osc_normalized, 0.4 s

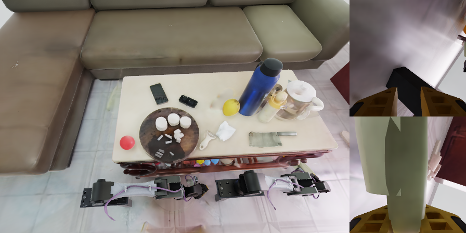R 75 -919 140, 47 -73 -50, 38 -35 86, 16. L 47 -218 72, 12 -78 -61, 43 -51 74, 19. Camera -107 -3 1290, 53 -3 -85, -6 -100 0

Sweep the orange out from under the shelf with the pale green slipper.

[0.004, -0.006, 0.008, 0.000, 0.000, 0.000, 0.99, 0.000, 0.000, 0.000, 0.000, 0.000, 0.000, 0.60]
